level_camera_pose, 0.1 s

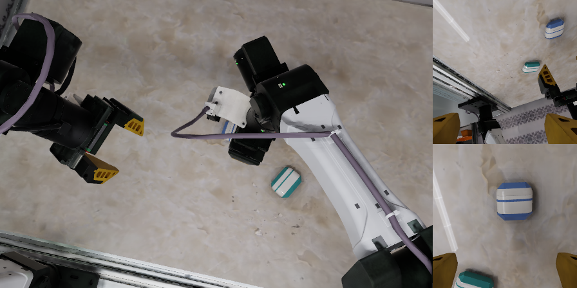R 60 685 195, -16 99 7, 36 -1 93, 75. L -144 556 129, 51 85 -14, 55 -20 81, 60. Camera 779, -1 97 24, 100 1 0
R515671299484599507536499593075 L464639282551585486555480581060

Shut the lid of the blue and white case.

R515671299484599507536499593076 L464638280553584485555480581060
